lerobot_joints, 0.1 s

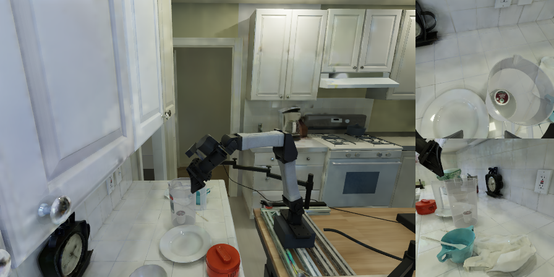R joints 11 105 105 -46 20 18, 468 42 438, 70 -22 -68, -28 -96 3, 58. Camera 464 861 871, -6 -96 -26, -100 6 0
{"j1.pos": 10.6, "j2.pos": 105.4, "j3.pos": 104.5, "j4.pos": -46.0, "j5.pos": 20.2, "j6.pos": 17.9, "grip.pos": 78}

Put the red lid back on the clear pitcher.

{"j1.pos": 18.0, "j2.pos": 101.5, "j3.pos": 99.9, "j4.pos": -45.2, "j5.pos": 30.7, "j6.pos": 28.8, "grip.pos": 78}
